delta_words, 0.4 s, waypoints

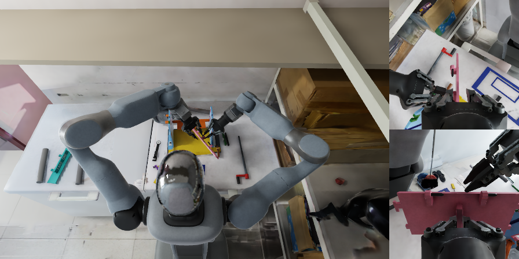R 42 927 577, -68 70 -23, -64 -40 66, 12. L 18 864 542, 43 90 -12, -77 30 -57, 28. Camera 1177, -1 83 56, 100 1 0

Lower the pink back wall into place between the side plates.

R left 6 up 1 near 1 tipnear 1 ccw 1 close 12 L right 0 open 1
